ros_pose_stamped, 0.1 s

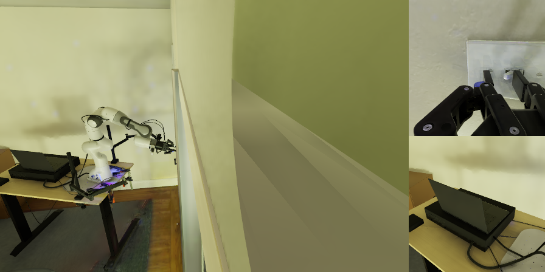R -727 15 302, -93 -23 -28, -28 -5 96, 28. Camera -1207 1595 1154, 14 -90 -41, -99 -15 0
pose: {position: {x: -0.7272, y: 0.0152, z: 0.3025}, orientation: {x: 0.626, y: -0.498, z: -0.367, w: 0.475}}
gripper: {position: 0.0283}

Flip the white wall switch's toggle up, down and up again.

pose: {position: {x: -0.7203, y: 0.0126, z: 0.3036}, orientation: {x: 0.627, y: -0.494, z: -0.371, w: 0.475}}
